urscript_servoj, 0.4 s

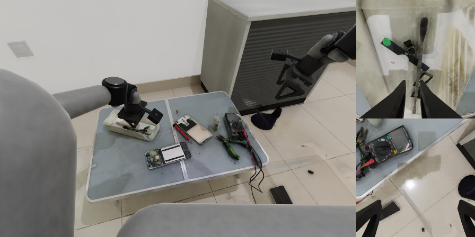R joints -35 60 -20 -106 2 42 -79, 561 -283 176, 15 35 -92, 92 -39 1, 89. L joints -44 51 -55 -99 -32 18 -75, 522 237 32, 4 12 -99, -95 32 0, 17. Torso joints 80. Base. Camera 63 60 543, 69 1 -72, 1 -100 0
servoj([-0.6160, 1.0446, -0.3515, -1.8443, 0.0348, 0.7342, -1.3731]) # right
rq_move(3) # right
servoj([-0.7689, 0.8863, -0.9635, -1.7226, -0.5641, 0.3141, -1.3114]) # left
rq_move(208) # left
set_torso([0.080])
set_base([0.000, 0.000, 0.0000])

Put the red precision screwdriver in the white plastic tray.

servoj([-0.8446, 0.9108, -0.9954, -1.9003, -0.5353, 0.2336, -1.3339]) # left
rq_move(205) # left
set_base([0.000, 0.000, 0.0003])
